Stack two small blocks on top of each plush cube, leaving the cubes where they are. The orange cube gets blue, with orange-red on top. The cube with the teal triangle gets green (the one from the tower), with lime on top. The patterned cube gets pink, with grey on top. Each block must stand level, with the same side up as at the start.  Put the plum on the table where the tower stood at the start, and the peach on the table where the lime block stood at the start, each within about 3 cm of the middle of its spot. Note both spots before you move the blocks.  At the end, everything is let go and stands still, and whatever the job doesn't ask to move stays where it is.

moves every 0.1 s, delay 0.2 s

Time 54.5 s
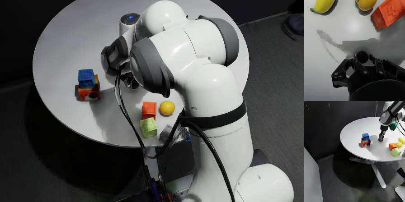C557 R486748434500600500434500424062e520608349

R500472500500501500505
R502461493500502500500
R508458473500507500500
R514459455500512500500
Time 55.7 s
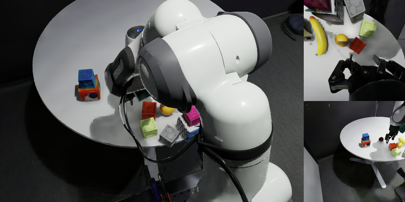C557 R494737402500600498411499454080e526588329

R514498454502512501500
R510501468503508501500
R506500483503505501500
R503498493502503500500
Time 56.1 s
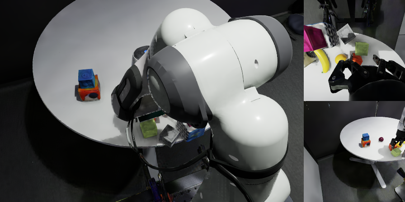C557 R500738385500600498405499468080e529582321

R500495498502503500500
R499493501502502501500
R499493502502502501500
R499493502
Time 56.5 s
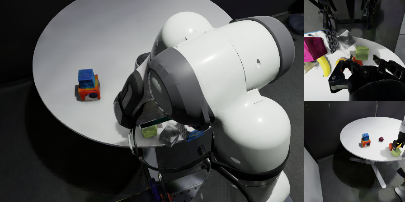C557 R501739381500600498405500469080e529582320

R499494501
R499496499
R500498499
hold
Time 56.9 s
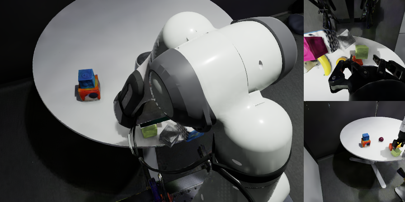C557 R501738382499600500404499470080e529581319

hold
hold
hold
hold
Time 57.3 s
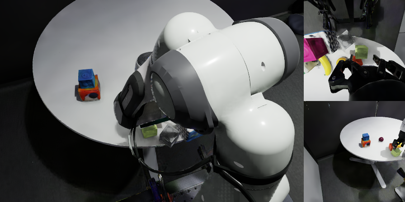C557 R501737381499600500404499471080e530581318

R499510502
R498519503
R498529502
R498537501
R498539501
R498537503
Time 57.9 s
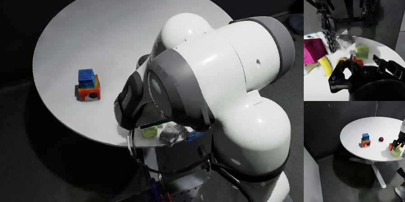C557 R501740382499600501404499473080e528582320

R497527506499498499493
R497518507499498500493
R496511507499498500487
R496508506499498501492
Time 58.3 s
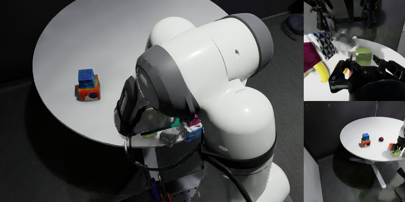C557 R501748380500600501404500473077e524586326

R496506505499498501487
R496507504499498501493
R498506503499498500460
R499506502499499500460
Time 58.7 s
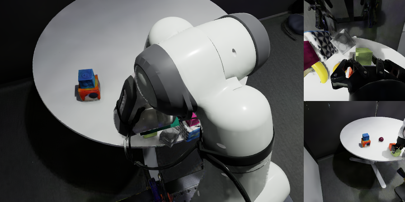C557 R501748381500600501404500472062e524587327

R499504501499499500460
R500502500500499500460
R500489499500499500460
R500475498500500500460
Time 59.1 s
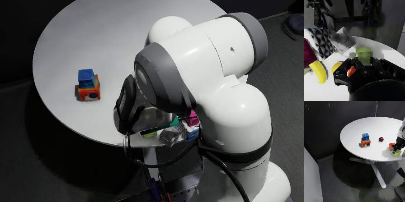C557 R501749382499600500404499471045e523588328

R500458498500500500460
R502442497
R505430497
R508425495
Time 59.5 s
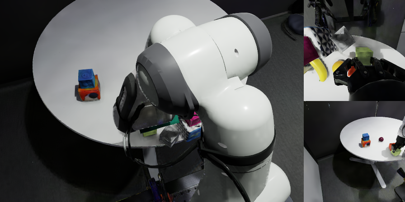C557 R500746383499600500404499471045e525586325

R520428497500499499490
R530433498
R544443504500497499490
R555451509499495499490
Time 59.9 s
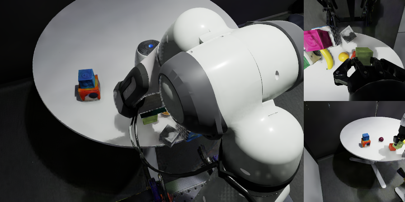C557 R501728387499600501405499469045e534579314

R567461517499492499490
R575467524499490498490
R579474530500489498490
R580478533500488498490
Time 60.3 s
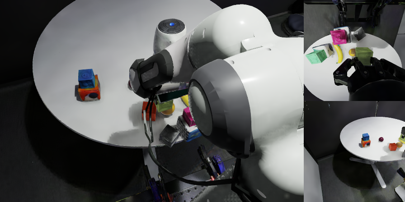C557 R516715393498600501406498465045e543575305

R579483534499488498490
R579487536498488498490
R575495536498490498490
R570501536498491498490
